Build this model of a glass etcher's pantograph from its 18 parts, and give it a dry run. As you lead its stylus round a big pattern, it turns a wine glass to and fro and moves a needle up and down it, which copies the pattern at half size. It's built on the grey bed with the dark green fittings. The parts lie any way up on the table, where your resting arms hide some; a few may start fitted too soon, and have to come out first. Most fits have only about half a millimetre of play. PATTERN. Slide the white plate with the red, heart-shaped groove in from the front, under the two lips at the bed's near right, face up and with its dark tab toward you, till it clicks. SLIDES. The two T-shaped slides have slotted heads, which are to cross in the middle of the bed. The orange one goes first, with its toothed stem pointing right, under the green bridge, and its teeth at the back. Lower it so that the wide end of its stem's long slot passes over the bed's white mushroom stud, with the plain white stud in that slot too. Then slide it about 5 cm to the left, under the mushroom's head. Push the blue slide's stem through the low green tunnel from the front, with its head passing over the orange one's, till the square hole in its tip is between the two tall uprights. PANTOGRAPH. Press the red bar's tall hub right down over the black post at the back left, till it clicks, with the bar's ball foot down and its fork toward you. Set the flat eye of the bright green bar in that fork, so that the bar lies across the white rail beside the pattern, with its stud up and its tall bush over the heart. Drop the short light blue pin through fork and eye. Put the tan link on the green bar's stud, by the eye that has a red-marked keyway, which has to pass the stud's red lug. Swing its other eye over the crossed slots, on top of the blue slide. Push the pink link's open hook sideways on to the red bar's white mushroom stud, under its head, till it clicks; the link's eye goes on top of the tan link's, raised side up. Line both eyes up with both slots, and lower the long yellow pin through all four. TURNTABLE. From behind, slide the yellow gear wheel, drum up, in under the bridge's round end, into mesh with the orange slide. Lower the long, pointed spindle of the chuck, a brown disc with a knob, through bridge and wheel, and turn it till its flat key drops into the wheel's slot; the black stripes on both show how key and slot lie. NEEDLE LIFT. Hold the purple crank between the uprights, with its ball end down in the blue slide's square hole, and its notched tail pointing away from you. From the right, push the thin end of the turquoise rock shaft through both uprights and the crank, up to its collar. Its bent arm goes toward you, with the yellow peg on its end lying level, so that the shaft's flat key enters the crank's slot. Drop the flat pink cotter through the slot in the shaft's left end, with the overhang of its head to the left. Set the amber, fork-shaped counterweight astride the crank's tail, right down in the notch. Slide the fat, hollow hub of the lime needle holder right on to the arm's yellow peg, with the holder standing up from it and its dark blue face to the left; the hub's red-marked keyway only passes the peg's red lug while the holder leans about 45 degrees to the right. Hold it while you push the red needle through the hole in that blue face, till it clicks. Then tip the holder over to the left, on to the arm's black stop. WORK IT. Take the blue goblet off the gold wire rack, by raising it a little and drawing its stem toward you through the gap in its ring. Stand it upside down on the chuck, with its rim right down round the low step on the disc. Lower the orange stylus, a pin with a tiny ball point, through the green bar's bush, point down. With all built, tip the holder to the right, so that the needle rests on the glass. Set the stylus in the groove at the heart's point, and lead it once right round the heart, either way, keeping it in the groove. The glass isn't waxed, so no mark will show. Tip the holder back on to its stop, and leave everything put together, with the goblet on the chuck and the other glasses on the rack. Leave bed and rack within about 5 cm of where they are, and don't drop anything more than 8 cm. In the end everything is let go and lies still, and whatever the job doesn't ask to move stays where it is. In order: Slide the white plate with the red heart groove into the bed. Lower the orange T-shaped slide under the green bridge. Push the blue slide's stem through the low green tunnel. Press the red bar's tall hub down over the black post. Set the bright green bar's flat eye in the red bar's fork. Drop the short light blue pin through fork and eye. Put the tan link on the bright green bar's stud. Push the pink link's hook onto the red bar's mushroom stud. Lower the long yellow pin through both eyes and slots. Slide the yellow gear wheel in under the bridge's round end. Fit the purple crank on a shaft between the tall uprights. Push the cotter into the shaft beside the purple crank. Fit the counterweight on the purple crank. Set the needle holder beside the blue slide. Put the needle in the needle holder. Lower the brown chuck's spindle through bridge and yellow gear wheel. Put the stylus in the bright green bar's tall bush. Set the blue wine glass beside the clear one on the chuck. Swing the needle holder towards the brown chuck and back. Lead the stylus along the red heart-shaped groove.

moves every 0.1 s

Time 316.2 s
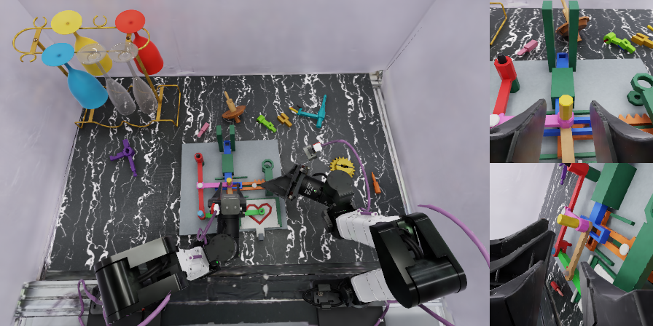C568 R515680309412515546533588535049 L490681307502497600600497498044

R508488502498505490540
R511482505499507486515
R520481509498509480511
R527484512495511476500
